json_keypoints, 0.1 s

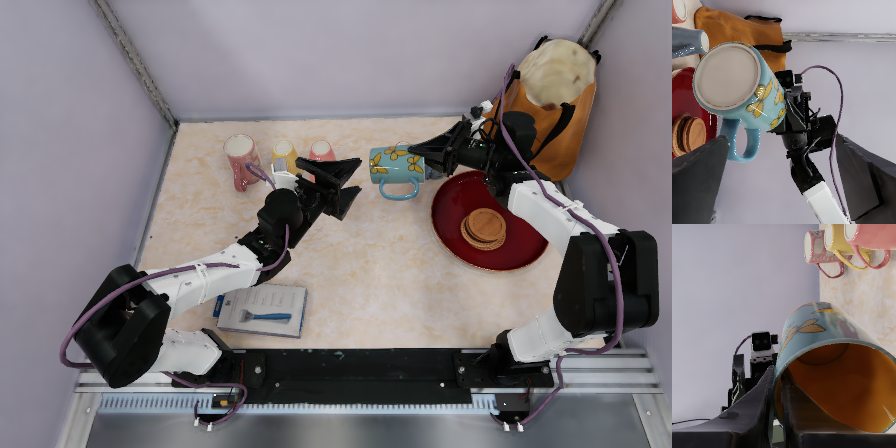R 399 -122 262, 54 83 -15, -8 -13 -99, 6. L 333 9 262, 85 -53 -1, 1 -1 100, 86. Camera -107 17 855, 49 4 -87, 1 -100 -4
{"right": {"points": [335.1, -222.0, 280.6, 400.3, -120.6, 275.2, 398.4, -124.0, 249.5]}, "left": {"points": [231.9, 72.7, 263.6, 334.0, 8.4, 315.2, 332.8, 9.1, 208.9]}}

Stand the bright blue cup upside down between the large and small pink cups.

{"right": {"points": [325.6, -211.3, 301.5, 385.3, -106.9, 308.2, 385.2, -107.5, 288.2]}, "left": {"points": [231.9, 72.8, 263.6, 334.0, 8.4, 315.4, 332.7, 9.2, 208.3]}}
